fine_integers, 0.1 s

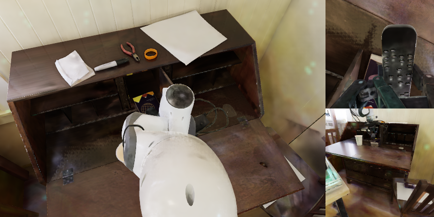R 595 114 110, 27 11 -96, -79 59 -15, 45. Camera 197 69 837, 55 9 -83, 15 -99 0
59461,11415,11016,-13004,25340,-348,4517

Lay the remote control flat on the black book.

62491,14310,10534,-11374,26405,-748,476
